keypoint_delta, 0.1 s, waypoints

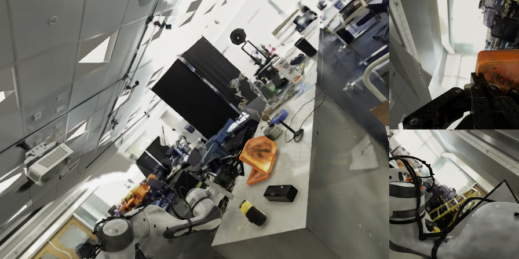R -29 295 923, 97 -19 -14, 18 98 -13, 3. Camera 442, -9 8 99, 66 75 0

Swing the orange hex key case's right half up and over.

R504504497499498495498489494
